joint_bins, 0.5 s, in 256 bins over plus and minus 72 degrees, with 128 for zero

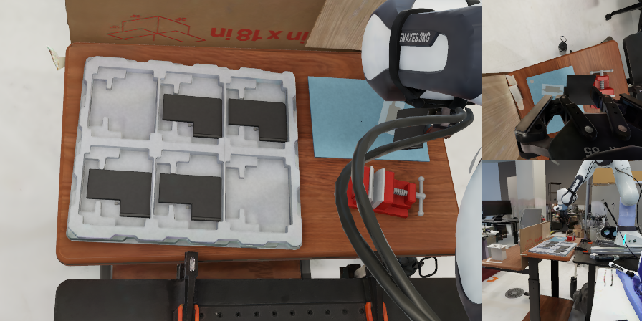R joints -1 19 -19 -125 -12 143 -81, 516 -228 129, -7 -22 -97, -95 31 0, 43. Camera 148 200 851, 38 -19 -91, -9 -98 16

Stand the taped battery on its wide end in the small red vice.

156 129 120 122 86 106 177 9
